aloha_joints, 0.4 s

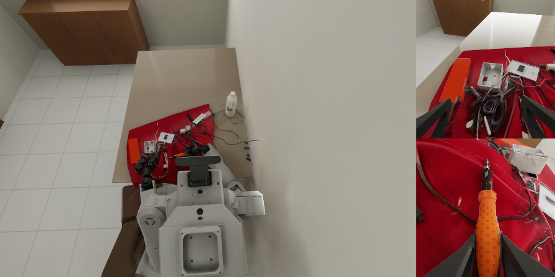R joints -9 -7 30 83 30 10 61, 495 139 39, 5 85 -52, 91 18 38, 32. L joints -36 3 20 -131 15 27 -3, 397 399 195, 91 24 -33, 26 -97 0, 89. Camera -125 -31 1489, 46 -2 -89, -6 -100 -1
[-0.624, 0.061, 0.341, -2.283, 0.263, 0.467, -0.046, 0.99, -0.158, -0.115, 0.520, 1.444, 0.525, 0.168, 1.069, 0.36]

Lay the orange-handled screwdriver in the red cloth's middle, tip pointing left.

[-0.624, 0.061, 0.341, -2.283, 0.263, 0.467, -0.046, 0.99, -0.163, -0.112, 0.520, 1.419, 0.526, 0.189, 1.062, 0.48]
